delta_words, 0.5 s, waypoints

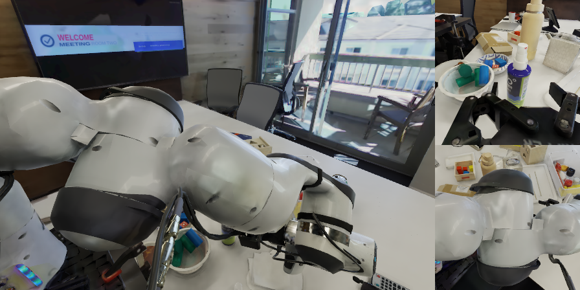R 64 522 485, -71 33 62, 65 -2 76, 88. Camera 655, -1 46 89, 100 2 0

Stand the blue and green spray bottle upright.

R right 22 up 9 near 13 tipnear 1 close 1
